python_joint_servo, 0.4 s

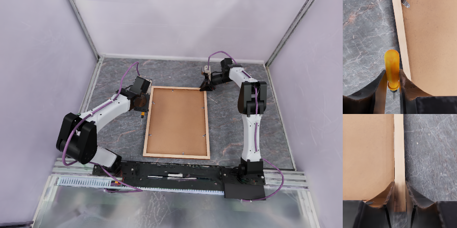R joints 7 146 118 -48 -57 -76, 502 -119 31, 3 85 -52, 100 -1 3, 15. L joints -24 82 54 -33 -9 -13, 297 194 103, 50 -6 -87, -14 -99 -1, 16. Camera -166 33 910, 48 2 -88, 6 -100 1
right.servo_j([0.115, 2.543, 2.051, -0.843, -0.993, -1.326])
right.gripper.move(0.015)
left.servo_j([-0.413, 1.428, 0.940, -0.574, -0.157, -0.232])
left.gripper.move(0.016)

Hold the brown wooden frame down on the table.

right.servo_j([0.162, 2.566, 2.062, -0.825, -1.012, -1.250])
right.gripper.move(0.000)
left.servo_j([-0.464, 1.444, 0.922, -0.520, -0.188, -0.297])
left.gripper.move(0.000)
